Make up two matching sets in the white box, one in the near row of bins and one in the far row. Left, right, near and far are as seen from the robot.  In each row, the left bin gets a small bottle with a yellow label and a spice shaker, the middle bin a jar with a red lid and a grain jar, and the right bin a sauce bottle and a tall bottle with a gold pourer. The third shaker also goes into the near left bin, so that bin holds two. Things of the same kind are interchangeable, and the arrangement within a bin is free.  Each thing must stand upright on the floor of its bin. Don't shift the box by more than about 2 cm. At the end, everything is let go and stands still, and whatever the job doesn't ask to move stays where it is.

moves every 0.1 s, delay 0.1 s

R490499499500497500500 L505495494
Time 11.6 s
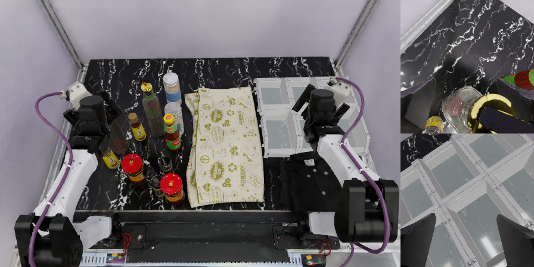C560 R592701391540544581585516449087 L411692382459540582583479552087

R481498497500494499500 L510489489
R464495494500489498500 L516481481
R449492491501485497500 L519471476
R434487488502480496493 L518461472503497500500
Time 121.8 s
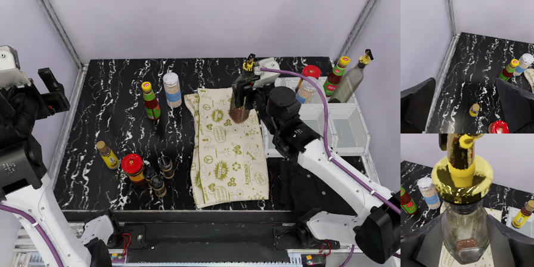C560 R529661387465505594594499535058 L406626352478520596598500522087

R580518502495520499490
R579518502494519499490
R575518502494517499490
R573518502495516499490
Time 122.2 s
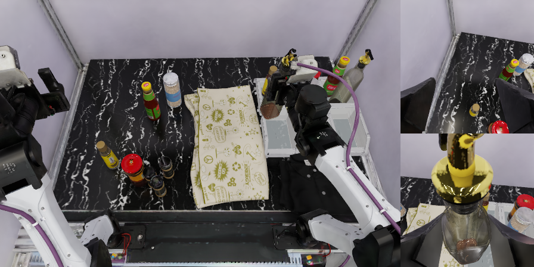C560 R556659389489505599599499511058 L406626352478520596598500522087

R571519502495515500490
R570518502495514500490
R569516503495514500490
R569515504495514500490
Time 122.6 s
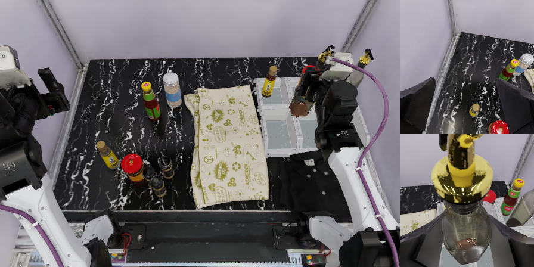C560 R581659390509506599600500491058 L406626352478520596598500522087

R569513506496514500490
R569510509497514500490
R570503509499514500490
R566499509501513499490
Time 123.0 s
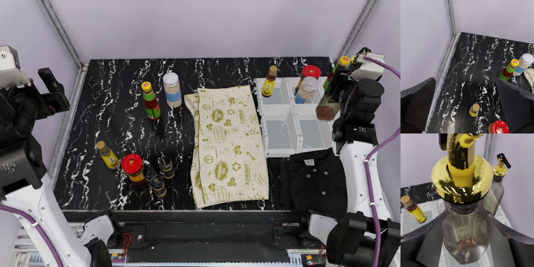C560 R605664391527511595596500472058 L406626352478520596598500522087

R562497509502512498490
R550502509503510498490
R540507508503507497490
R524511507504504497490
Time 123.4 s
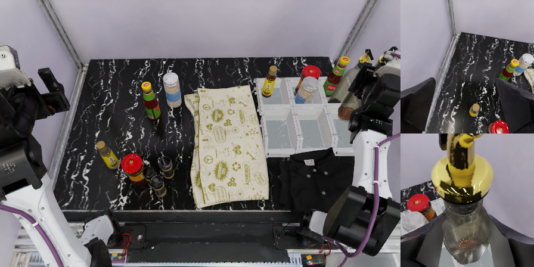C560 R624666393541514590591500458058 L406626352478520596598500522087

R514513505504502497490
R506510503503501498490
R503512501
R502513501
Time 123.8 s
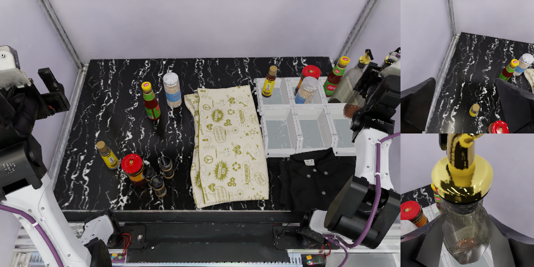C560 R628667394544510589590500456058 L406626352478520596598500522087

R502513500
R502514500
R502515500
R502514500
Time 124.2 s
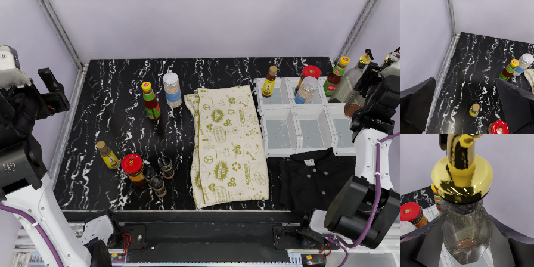C560 R628667395544509589590500456058 L406626352478520596598500522087

R502510500
R502504500
R501498499
R500496499
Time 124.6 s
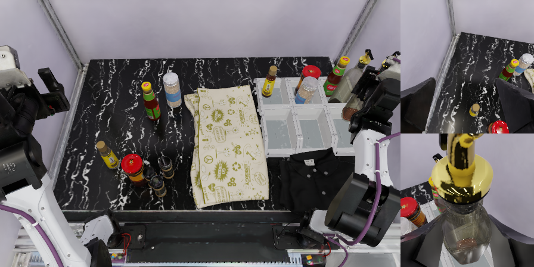C560 R629671395544511589590500456058 L406626352478520596598500522087

R500497499
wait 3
R498502497
R497506495
R497513495
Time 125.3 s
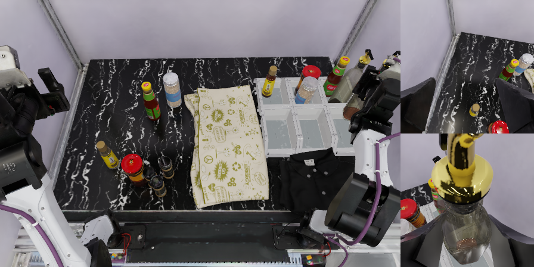C560 R629671395544510589590499456058 L406626352478520596598500522087

R498517496
R499520500
R500521504503499498490
R502522507504499498490
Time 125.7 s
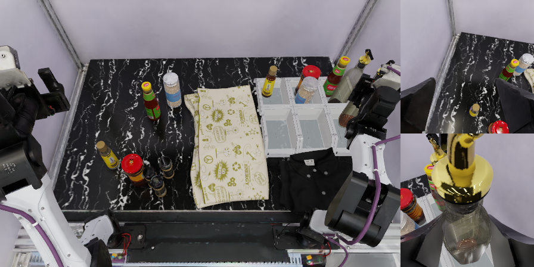C560 R628679393544513589590499456058 L406626352478520596598500522087

R503524510503500498490
R502522510
R501511507
R500505506503499499490
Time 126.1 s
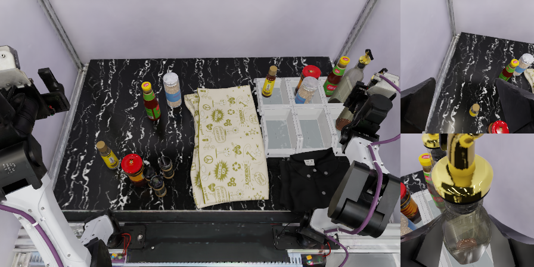C560 R629688395544513589590499456058 L406626352478520596598500522087

R501503506503500499490
R500506506
R499512506
R499513504
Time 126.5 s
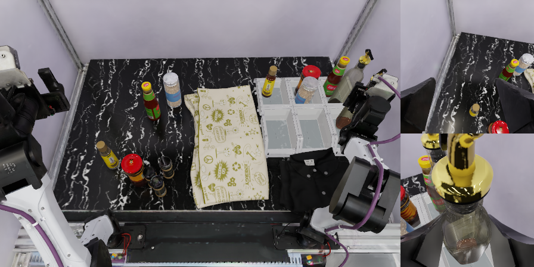C560 R629689396544510589590499456058 L406626352478520596598500522087

R500512504
R500510504
R500509504
R499507503
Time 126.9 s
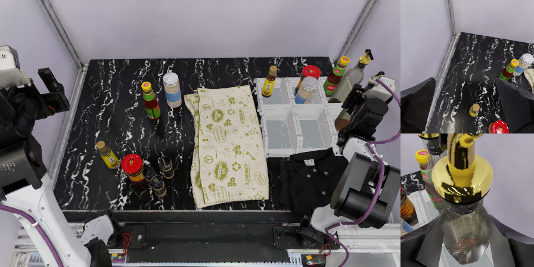C560 R630692396544510589590499456058 L406626352478520596598500522087

R499505503
R499503502
R499503502
R499504502
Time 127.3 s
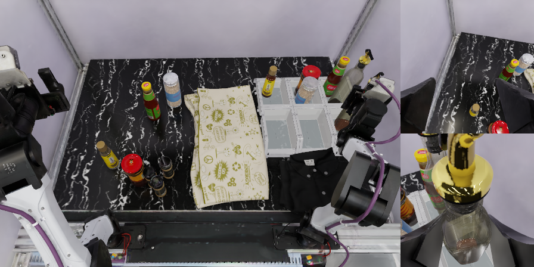C560 R630693397544510589590499456058 L406626352478520596598500522087

R499505502
R499505502
R498504501
R498501501
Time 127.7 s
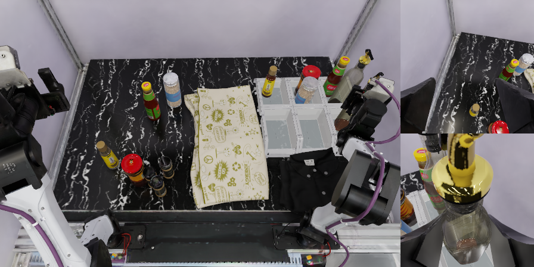C560 R630693397544510589590499456058 L406626352478520596598500522087

hold
hold
hold
hold
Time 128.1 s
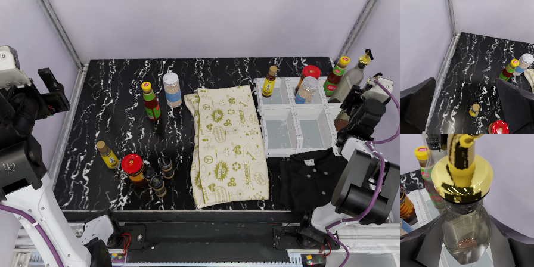C560 R629694397544510589590499456058 L406626352478520596598500522087

hold
hold
hold
hold
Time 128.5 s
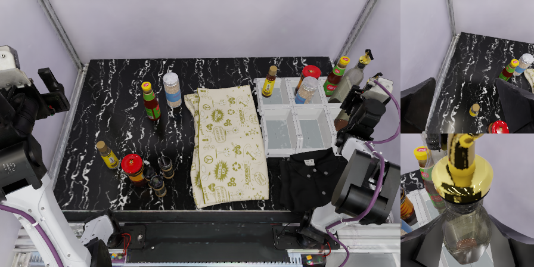C560 R630694397544510589590499456058 L406626352478520596598500522087

R500504500
R500510500
R500510500
R500509500
R500506500500499500519
R500503500500499500519
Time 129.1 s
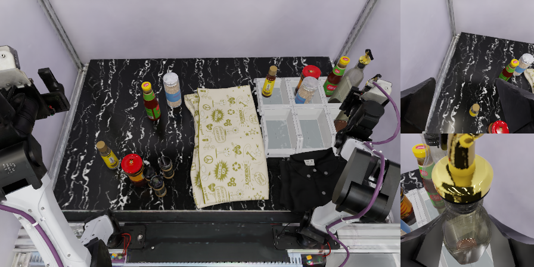C560 R630695397544510589590499456058 L406626352478520596598500522087

R500504500500499500518
R499513498496499502500
R498521497493499504500
R498523497492499504500
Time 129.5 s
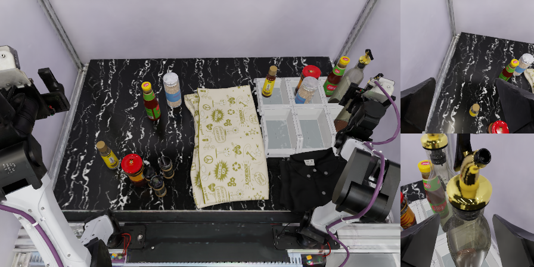C560 R630690398544501590590499456075 L406626352478520596598500522087

R498523497492499504500
R495512490492500504500
R493499484493500503500
R488487476495500502500
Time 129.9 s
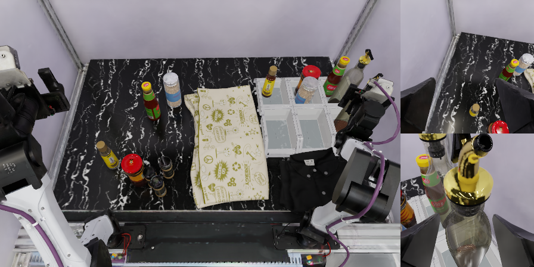C560 R630693397544506589590499456075 L406626352478520596598500522087

R486475470
R480475468499499500500
R475482469498498501500
R461493476496494502500
